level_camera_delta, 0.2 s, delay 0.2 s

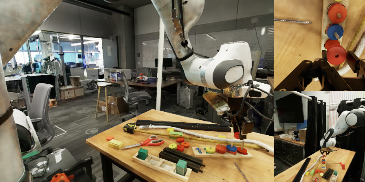R 387 286 530, 21 97 9, 8 -11 99, 36. Camera 387, 0 20 98, 100 2 0

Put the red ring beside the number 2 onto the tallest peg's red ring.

R516511505504498497464
